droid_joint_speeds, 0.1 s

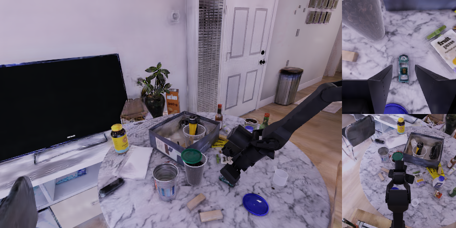R joints 18 110 50 0 7 15, 389 100 64, 50 3 -86, 2 -100 -2, 40. Camera 171 609 582, 66 -62 -43, -70 -71 -5

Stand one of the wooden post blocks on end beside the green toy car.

[-0.05, -0.13, -0.01, -0.06, -0.19, -0.12, 0.53]
